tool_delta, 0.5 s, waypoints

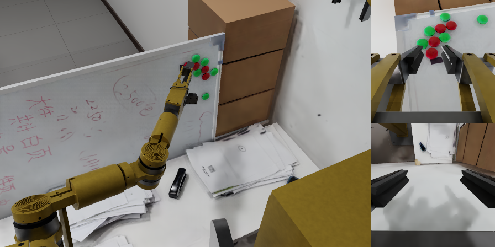R 439 462 878, 1 100 1, -41 0 91, 91. L 10 654 868, 21 12 97, -17 98 -8, 35. Camera 1084, 0 71 70, 100 0 0

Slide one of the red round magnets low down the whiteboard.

R502498501 L497499520500500500501
